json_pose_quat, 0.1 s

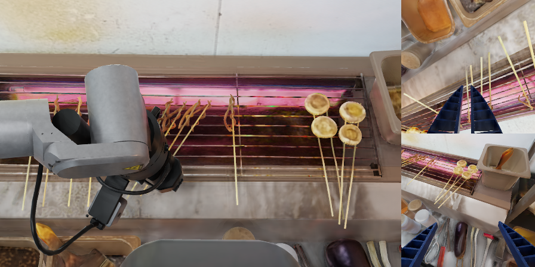R 243 -411 290, 74 33 -59, 40 -92 -1, 102. L 376 42 211, 17 -10 -98, 51 86 0, 12. Camera 16 -4 1043, 47 -4 -88, -1 -100 4
{"right": {"position": [0.243, -0.411, 0.290], "rotation": [0.097, -0.872, -0.179, -0.445], "gripper": 0.102}, "left": {"position": [0.376, 0.042, 0.211], "rotation": [0.099, 0.265, 0.959, -0.027], "gripper": 0.012}}

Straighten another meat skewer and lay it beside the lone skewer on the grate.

{"left": {"position": [0.376, 0.041, 0.196], "rotation": [0.098, 0.265, 0.959, -0.026]}}
